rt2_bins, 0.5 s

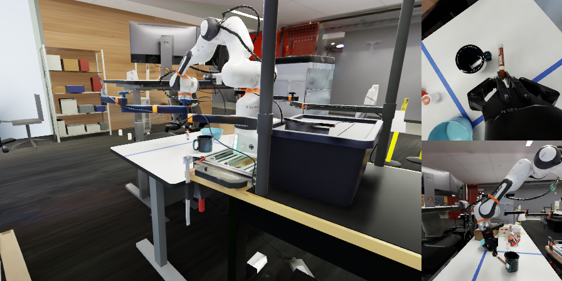R 516 -96 128, -35 22 -91, 64 77 -5, 18. Camera -572 866 430, 66 -71 -25, -73 -68 0

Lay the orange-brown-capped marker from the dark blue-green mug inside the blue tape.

0 135 136 81 149 150 143 254
